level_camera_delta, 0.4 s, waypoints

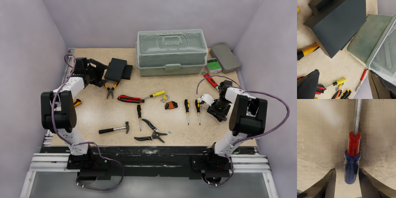R 415 956 407, 1 100 0, 53 0 85, 36. L -229 846 621, 32 65 69, 33 -76 56, 82. Camera 975, 1 88 48, 100 -1 0

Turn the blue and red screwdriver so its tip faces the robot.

R503391500500547500501 L500500500500500500501
